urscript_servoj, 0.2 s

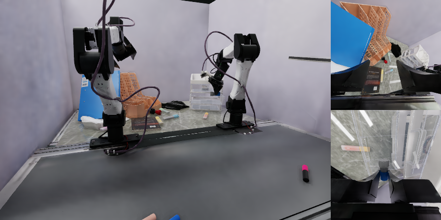R joints -18 78 64 -59 -21 -74, 278 -363 152, 39 25 -89, 82 -53 21, 28. L joints -15 49 64 -31 -5 -34, 282 226 346, 94 -17 -29, 0 -86 52, 87. Camera -677 316 307, 92 -31 -24, -32 -95 0
servoj([-0.3184, 1.3575, 1.1188, -1.0300, -0.3681, -1.2858]) # right
rq_move(174) # right
servoj([-0.2695, 0.8631, 1.1085, -0.5402, -0.0841, -0.5870]) # left
rq_move(0) # left

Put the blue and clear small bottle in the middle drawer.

servoj([-0.3203, 1.4224, 1.0251, -0.8523, -0.4491, -1.3075]) # right
rq_move(219) # right
